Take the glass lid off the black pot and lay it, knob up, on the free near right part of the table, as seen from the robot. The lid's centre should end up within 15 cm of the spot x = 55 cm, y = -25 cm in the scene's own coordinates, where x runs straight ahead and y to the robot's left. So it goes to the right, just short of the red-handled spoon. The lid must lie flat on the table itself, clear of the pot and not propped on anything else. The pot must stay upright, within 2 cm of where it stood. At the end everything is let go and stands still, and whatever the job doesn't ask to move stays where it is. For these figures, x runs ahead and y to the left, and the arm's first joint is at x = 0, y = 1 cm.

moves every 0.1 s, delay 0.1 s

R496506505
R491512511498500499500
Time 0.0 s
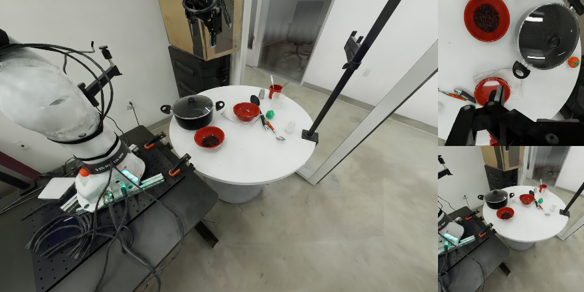C550 R484535398492597523432478570088e399451306

R485521519
R481528526497501498500
R479532528496501498500
R479534528496501498500
R480534527496501498500
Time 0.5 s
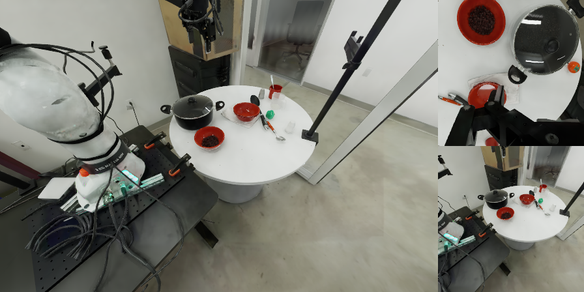C550 R478543404492598520431481570088e400450309

R481534527496501498500
R482534526496502497500
R483534526496502497500
R483534525496501497500
R484535524496501497500
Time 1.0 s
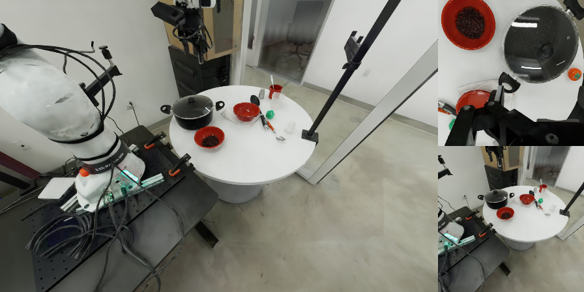C550 R470555414493599515431484571088e404450316

R484536523496501497500
R485537523496501496500
R485537523496501496500
R485538523496501496500
R486538522496501497500
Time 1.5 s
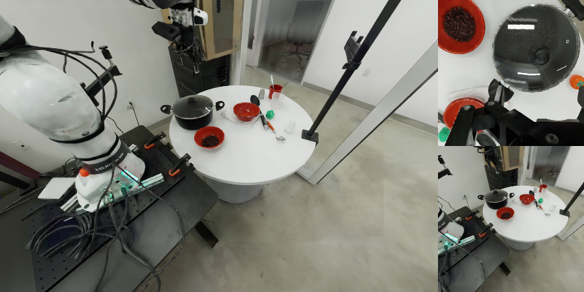C550 R463568423495599510431489572088e409450325

R487539522496501497500
R488540522496501497500
R490539522496501497500
R494528518497501498500
R497526516498501498500
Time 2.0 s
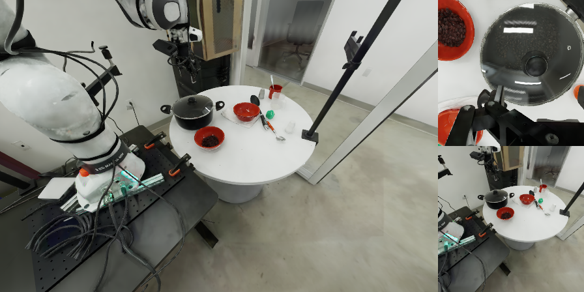C550 R457582428497600505431495572088e415452336

R499522514498501498500
R499521512
R498519511
R499516510499500498500
R500513508
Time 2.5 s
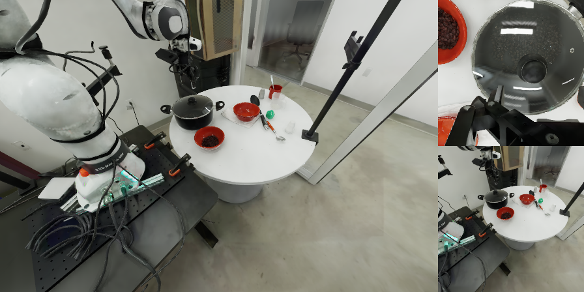C550 R456591431498600502431497572088e419455343

R501511507
R501510507499501498500
R501510506
R501510506
R501508506
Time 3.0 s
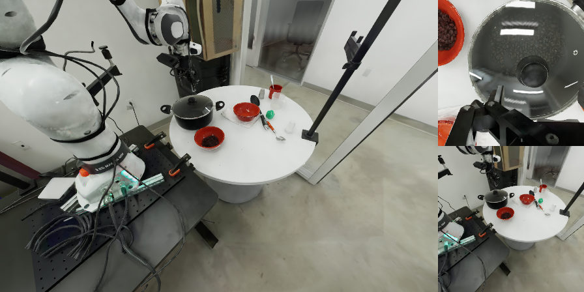C550 R455595432498600500431498572088e421456346

R502505505
R502502505
R502500505
R502499505
R502500504
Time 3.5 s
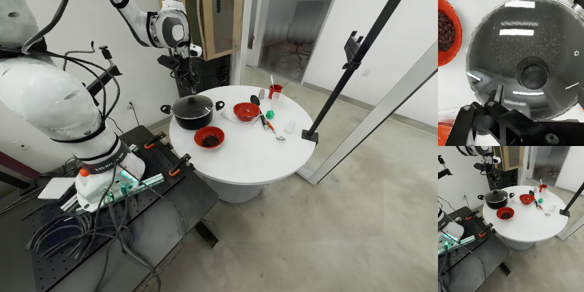C550 R455597432498600500431499573088e422457347

R502500504
R502501502
hold
hold
hold
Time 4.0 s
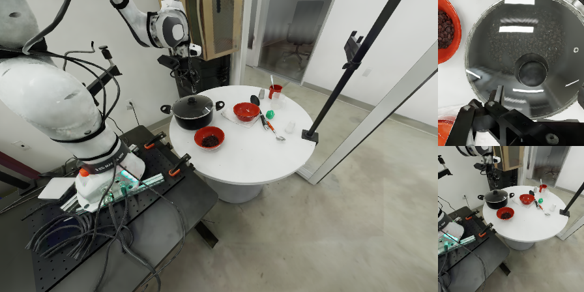C550 R455597433500600501431499573088e422457348

hold
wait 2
R499512500
R499525500
R499537499
R499545498
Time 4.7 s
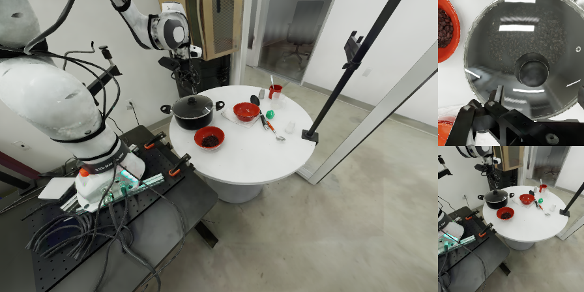C550 R456600434500600501431499573088e423459350

R499538498
R499528499
R500515500
R500506501
hold
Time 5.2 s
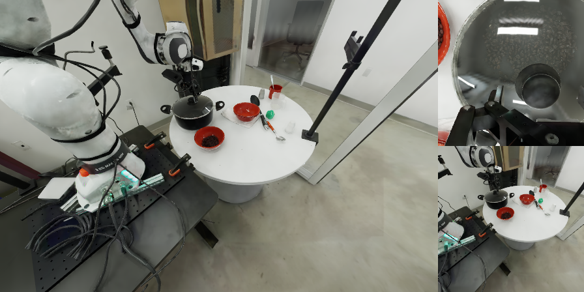C550 R455612433500600500431499573088e427463357

hold
hold
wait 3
R500500500500500500460
R500500500500500500460
R500500500500500500460
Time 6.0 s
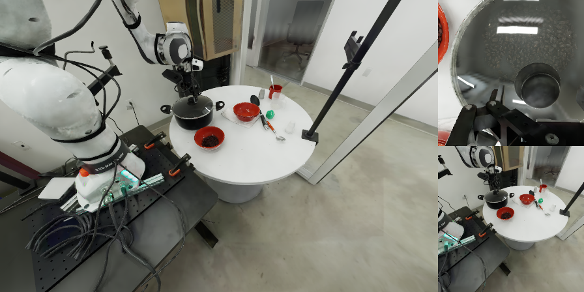C550 R455612433500600501431499573080e427463357

R500500500500500500460
R500500500500500500460
R500500500500500500460
R500500500500500500460
R500500500500500500460
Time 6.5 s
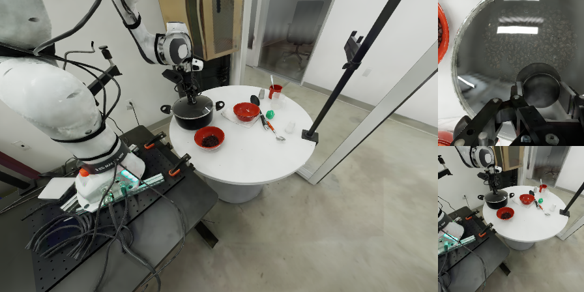C550 R455612433500600501431499573046e427463357

R500500500500500500460
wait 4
R500497500
R500493500
R500487500
R500481500
R500473500
R500465499
R500462499
R499461499
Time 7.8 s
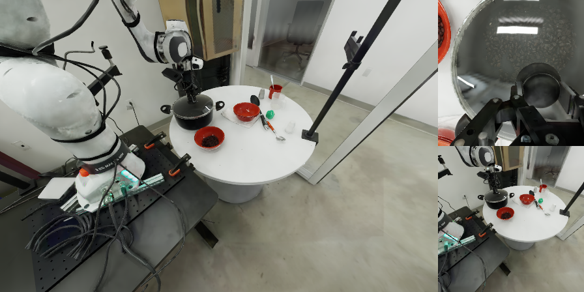C550 R456610434500600501431500573046e427463356

R497468498
R495476498
R494482497
R494486497
R494486497
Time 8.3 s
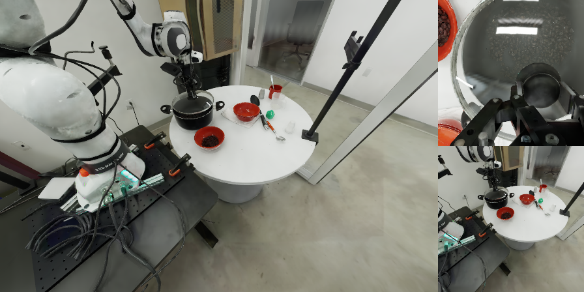C550 R457604434502600501431501573046e425460352

R494486497
R496487497
R498489497
R500494497
R501499497
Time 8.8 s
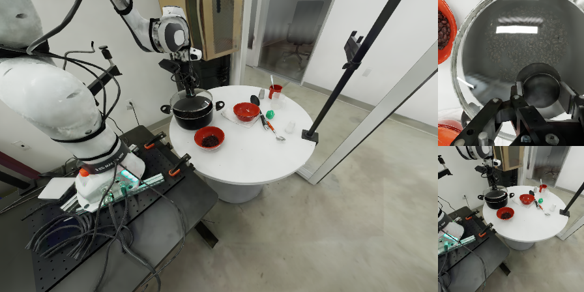C550 R455601434500600500432500573046e423459351

R501502497
R500503498
R500503500
R500502502
R500501503
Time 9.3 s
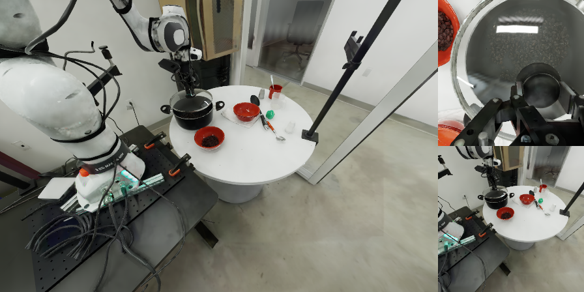C550 R455600432500600500431500573046e423458350

R501501503
R501501503
R501501503
R508501497
R514501492
R525501483
R532501475
R536501469
R537499466
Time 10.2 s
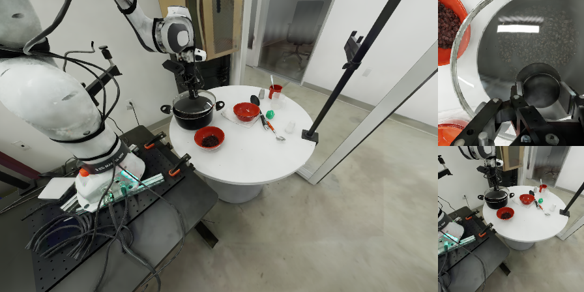C550 R462601428499600500432499573046e425458348

R536498466
R534496467
R534496467
R534496467
R534497467
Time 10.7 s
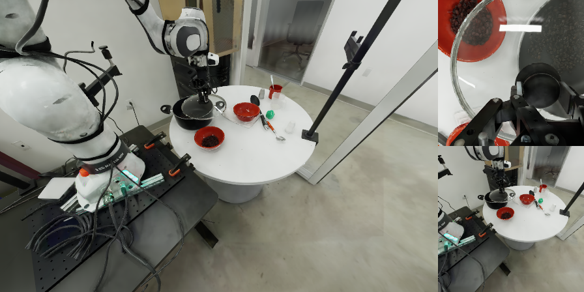C550 R477601415499600500432499573046e428458345

R534497467
R534497468
R534497468
R534497468
R534497469
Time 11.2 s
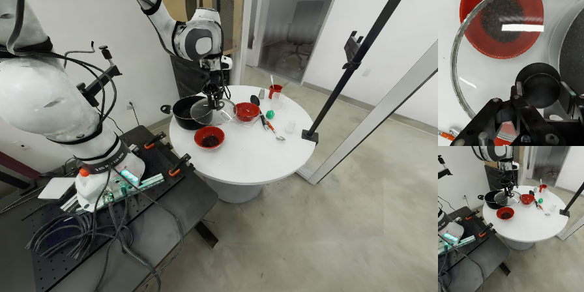C550 R489601405499600500432499573046e430458342

R535497469
R536497470
R538497471
R539498472
R540499472
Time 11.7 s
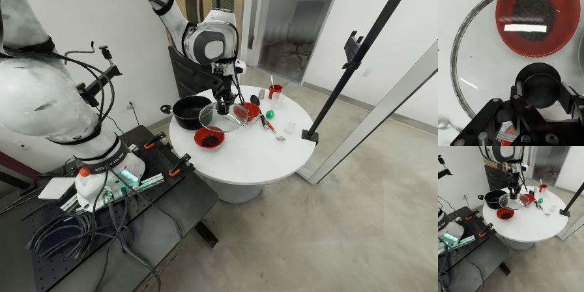C550 R502601392499600501432499573046e433458338

R540500472
R540502472
R541504472
R541506472
R540507472
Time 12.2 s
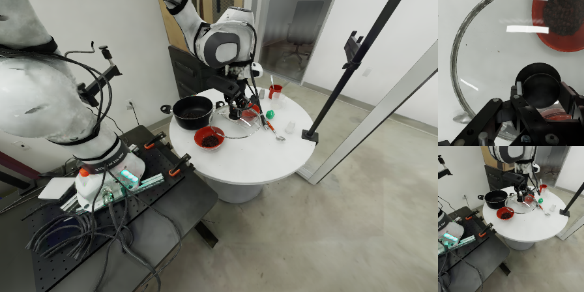C550 R515600381501600502432499573046e437458336

R540509472
R540511472
R540514472
R540517472
R538523474
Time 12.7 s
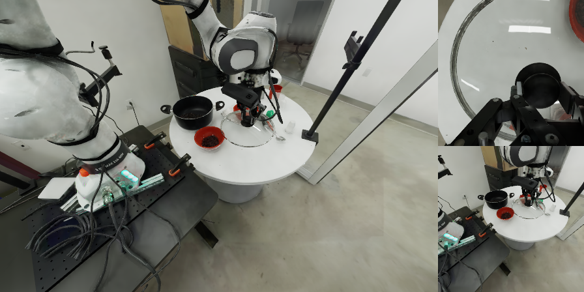C550 R528601370501600502432499573046e444462335

R537529475
R531537480
R527544484
R520550491
R515553497
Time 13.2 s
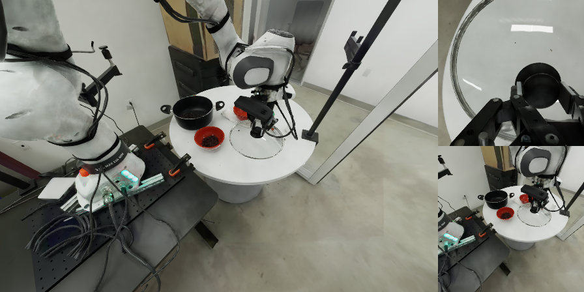C550 R538611361499600501432499573046e453468336

R511553500
R509548502
R508541502
R508534502
R508527501
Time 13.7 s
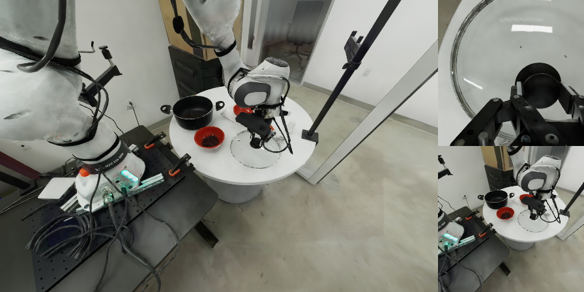C550 R539627361499600501432499573046e462477339

R508523501
R507519501
R506518500
R506517500
R505517500
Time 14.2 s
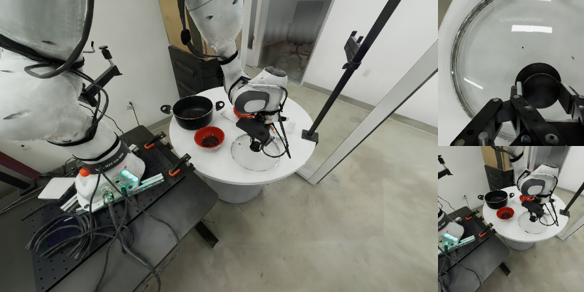C550 R539633361499600501432499573046e466481340

R505517500
R504515500
R504512500
R504509500
R504507500
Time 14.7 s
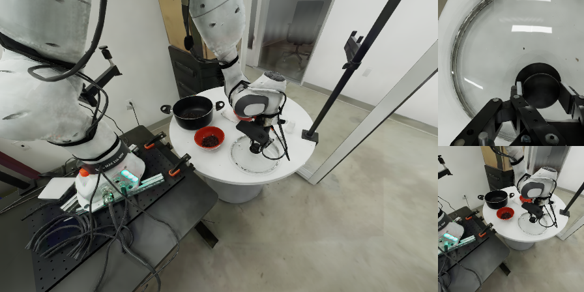C550 R540636361499600501432499573046e467484341

R504506500
R503506500
R502505500
R501503500
hold
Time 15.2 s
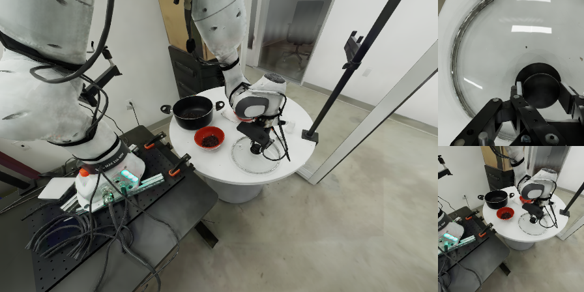C550 R541637361500600501432499573046e468485341

hold
hold
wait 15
R499501499499500500521
R499501499499500500521
R499501499499500500521
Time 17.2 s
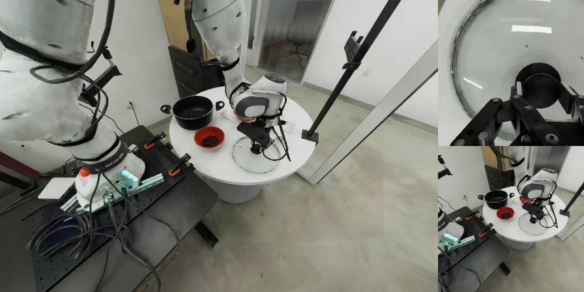C550 R541637361500600501431499573049e468485341

R499501500499500500514
hold
hold
hold
hold
hold
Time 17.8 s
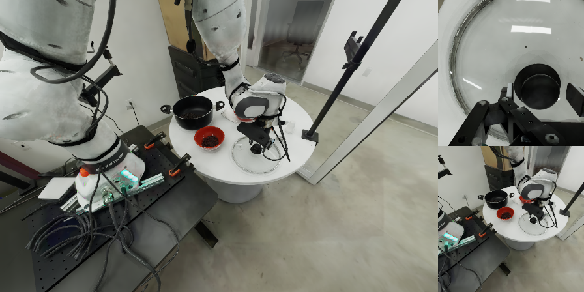C550 R541637361500600501431499573067e468485341

hold
hold
hold
R500489499500500500522
R500478499500500500522
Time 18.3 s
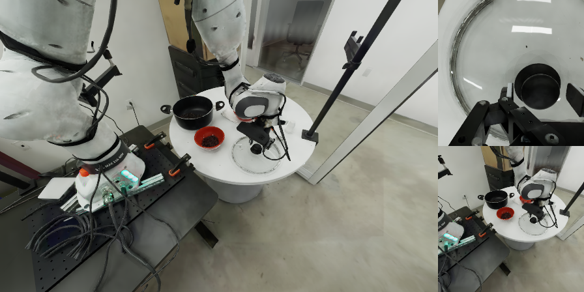C550 R541637361500600500431500572068e468485342

R500464500500500500519
R498451500500500500510
R494443499
R490440498
R487454496
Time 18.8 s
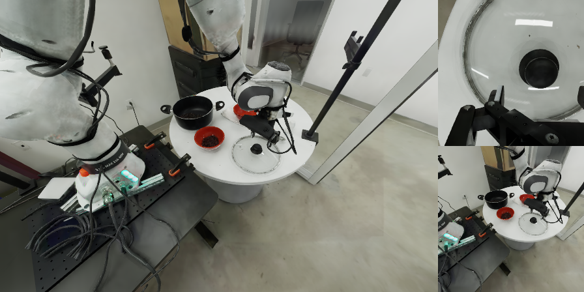C550 R544627362502600501431501573088e464480341

R486470496
R486485495
R487493495
R488496496
R490495496
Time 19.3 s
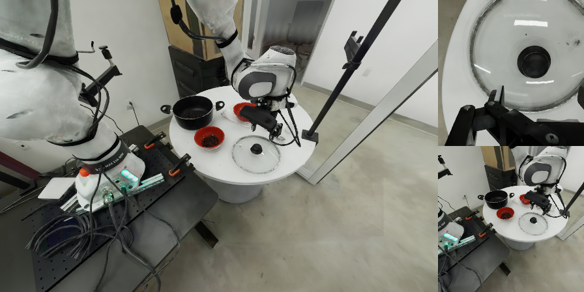C550 R543619362502600501431501573088e460474339

R492494497
R494493498
R497495499
R499497500
hold
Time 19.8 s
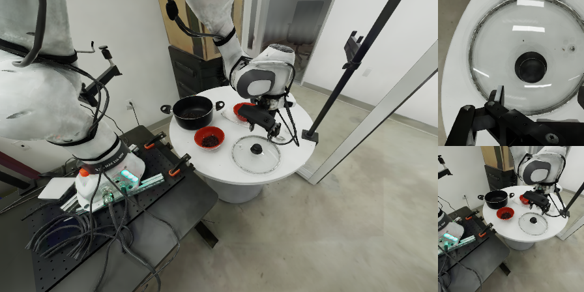C550 R541617361500600500431500573088e458473338

hold
R501502500
R501502500
R501502500
R502502500
R502502500
R502502500
R502502500
R502502500
R502502500
R502502500
R502502500
R502501500
R502501501
R502500501
R503500501
R503500501
R502500501
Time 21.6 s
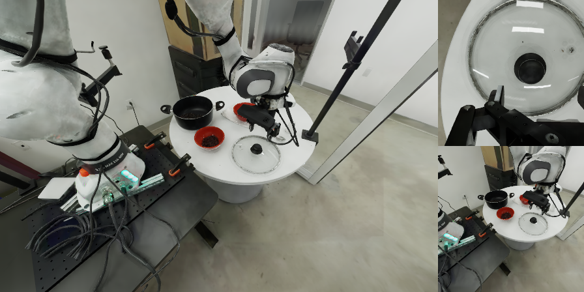C550 R540617361500600500431500573088e458473338

hold
hold
hold
hold
hold
